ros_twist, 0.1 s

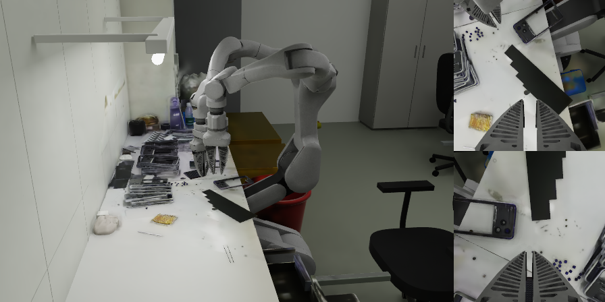R 461 15 55, 0 0 -100, 88 47 0, 11. L 410 261 169, -1 -5 -100, -97 24 0, 24. Camera 526 1787 808, -9 -93 -34, -100 10 0

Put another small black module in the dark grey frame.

right_twist: {linear: {x: 0.250, y: -0.058, z: 0.004}, angular: {x: -0.06, y: 0.03, z: 0.40}}
right_gripper: {position: 0.010}
left_twist: {linear: {x: 0.000, y: 0.000, z: 0.000}, angular: {x: 0.00, y: 0.00, z: 0.00}}
left_gripper: {position: 0.025}
